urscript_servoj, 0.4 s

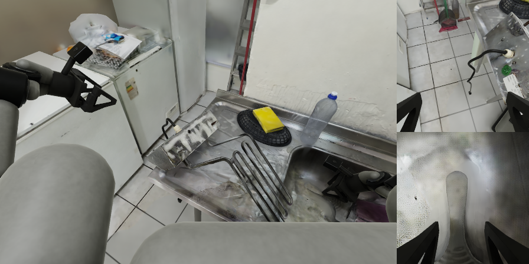R joints 21 68 7 -103 13 22 -46, 405 -411 -85, 30 29 -91, 71 -70 1, 49. L joints 4 46 37 -129 9 55 -81, 520 329 244, 54 -55 -64, -71 -70 1, 89. Torso joints 706. Base. Camera 62 61 573, 69 0 -73, 0 -100 0
servoj([0.3729, 1.1834, 0.1191, -1.8033, 0.2291, 0.3868, -0.8087]) # right
rq_move(117) # right
servoj([0.0754, 0.7994, 0.6383, -2.2523, 0.1488, 0.9644, -1.4056]) # left
rq_move(4) # left
set_torso([0.706])
set_base([0.000, 0.000, 0.0000])

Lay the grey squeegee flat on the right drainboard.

servoj([0.3384, 1.1495, 0.0809, -1.7617, 0.1808, 0.3631, -0.8206]) # right
rq_move(116) # right
rq_move(0) # left
set_base([0.000, 0.000, -0.0002])
